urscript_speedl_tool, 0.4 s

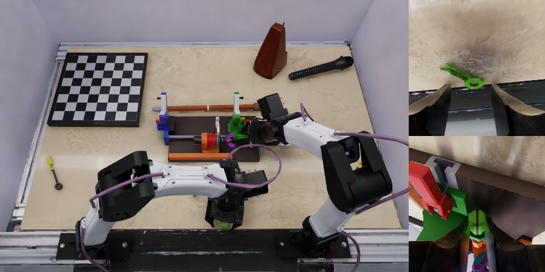R 120 919 494, -21 91 36, 0 37 -93, 18. L 42 941 227, -2 100 0, 99 2 -16, 48. Camera 957, -1 88 48, 100 1 0

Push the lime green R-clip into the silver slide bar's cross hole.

speedl(in_tool([0.000, 0.000, 0.000, 0.00, 0.00, 0.00]), a=5) # right
rq_move(245) # right
speedl(in_tool([0.002, -0.005, 0.000, 0.01, 0.00, 0.00]), a=5) # left
rq_move(113) # left
